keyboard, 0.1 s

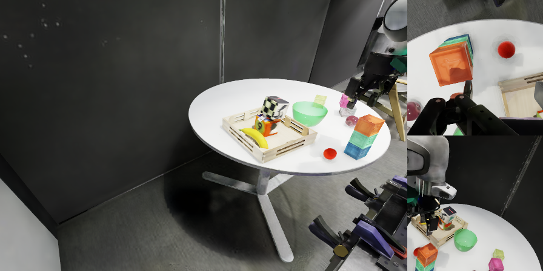R 506 310 586, -1 100 2, -98 -1 -18, 76. Camera 525, -2 57 82, 100 4 0

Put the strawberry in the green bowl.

> a8 f8 s1 e3 x1
